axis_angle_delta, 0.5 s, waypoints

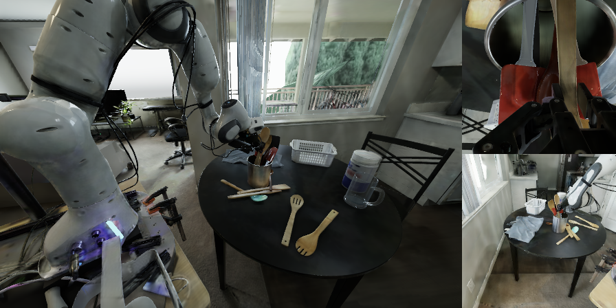R 687 -34 211, 59 -3 -80, 3 100 -1, 22. Camera 72 -497 579, 59 67 -46, 74 -67 -3

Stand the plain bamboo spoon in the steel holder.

position: -1.2 -0.7 -1.0; rotation: -0.75 -0.44 0.50 1.8; gripper: 3.9
